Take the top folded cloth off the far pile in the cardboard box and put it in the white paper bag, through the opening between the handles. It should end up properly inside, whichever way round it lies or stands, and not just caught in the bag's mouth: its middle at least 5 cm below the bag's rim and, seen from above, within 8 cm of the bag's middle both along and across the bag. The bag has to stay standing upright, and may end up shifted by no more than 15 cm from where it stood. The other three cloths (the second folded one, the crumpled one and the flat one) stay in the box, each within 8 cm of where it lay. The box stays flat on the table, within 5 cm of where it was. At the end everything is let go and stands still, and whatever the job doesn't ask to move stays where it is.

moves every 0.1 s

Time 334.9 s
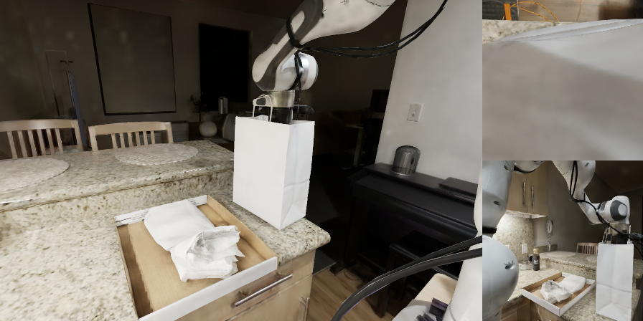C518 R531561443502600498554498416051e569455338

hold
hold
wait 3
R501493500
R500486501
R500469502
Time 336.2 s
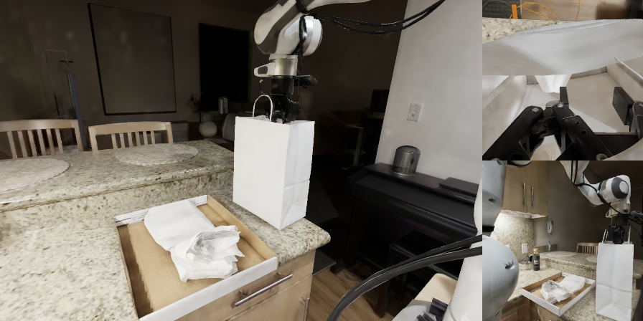C518 R531535444501600498555498417051e572453334

R498425504
R498426505
R498429506
R497432508
R497447509501502500500
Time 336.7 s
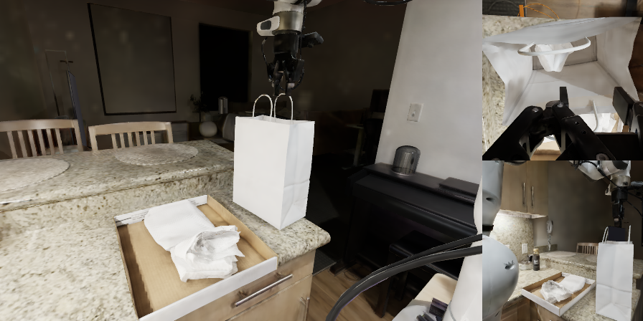C518 R531505442500600499556499417051e573452333

R496462512
R496484513
R495498513
R495506512
R496508511
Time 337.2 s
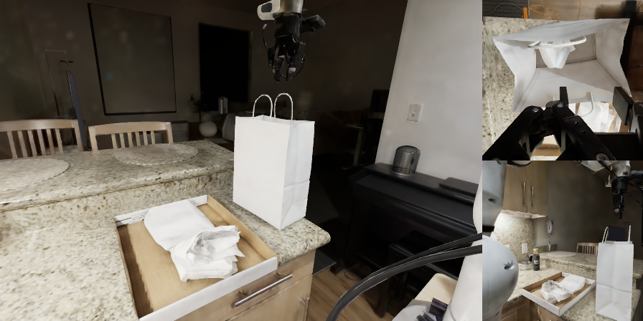C518 R531497443501600500556500417051e572453335

R496506509
R497505508
R496504507
R496503504
R496501502
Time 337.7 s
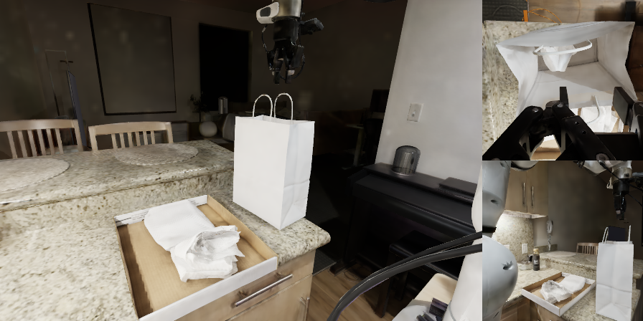C518 R531499446501600500554499416051e571454337

R496500499
R497499498
R498499498
R499500498
hold
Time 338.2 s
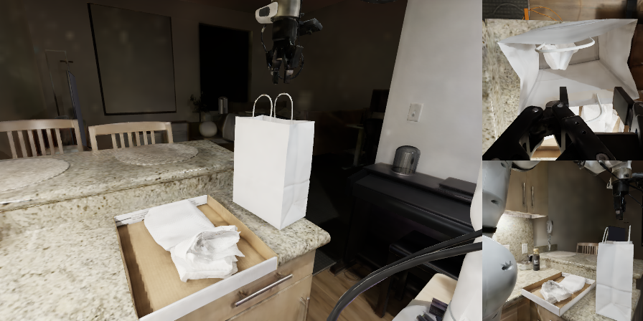C518 R530498446501600500554499416051e571454337

hold
hold
hold
hold
hold
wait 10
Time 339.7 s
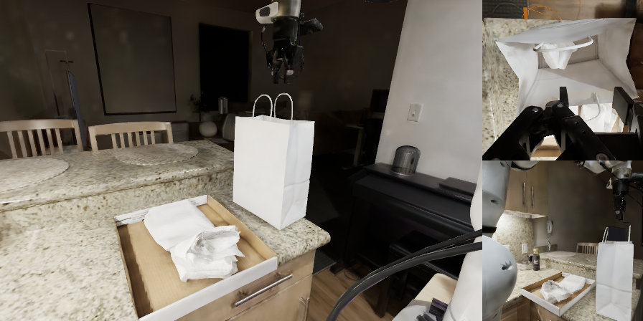C518 R531499445500600499554499416051e571454337

hold
hold
hold
hold
hold
